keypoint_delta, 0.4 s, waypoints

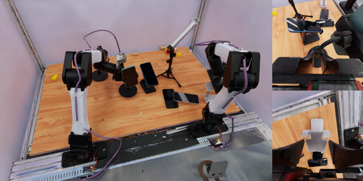R 435 664 708, 51 86 -2, -4 0 -100, 85. L -48 659 764, 93 36 0, -1 3 -100, 20. Camera 779, 0 70 71, 100 0 0

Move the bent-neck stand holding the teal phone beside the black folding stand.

R500500500500500505500500496 L500516503502497516501499476
